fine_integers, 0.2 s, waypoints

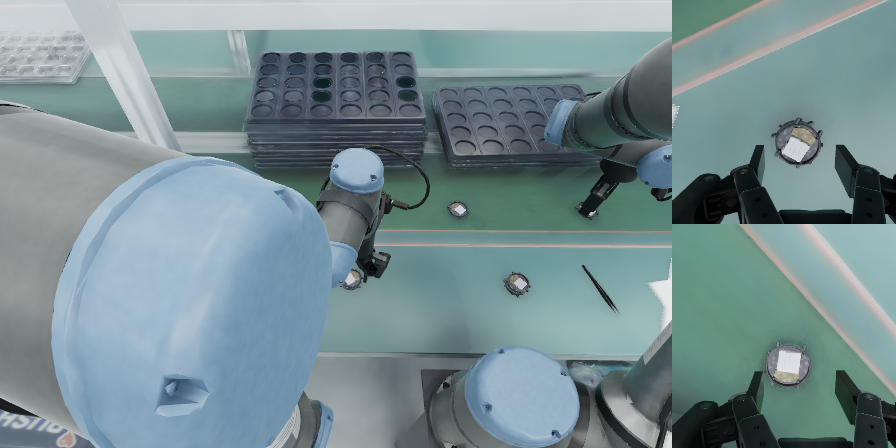R 454 -562 37, 0 -1 -100, -73 68 0, 60. L 272 -18 48, 0 0 -100, -38 -92 -1, 60. Camera -112 2 795, 56 1 -83, 1 -100 -1
45387,-56195,3725,12531,-28790,76,5969,27215,-1763,4827,-30773,6076,-26,5959

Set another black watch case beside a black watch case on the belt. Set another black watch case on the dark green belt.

38240,-44282,5725,12547,-28848,42,6006,27225,-1778,4843,-30775,6041,-2,5984
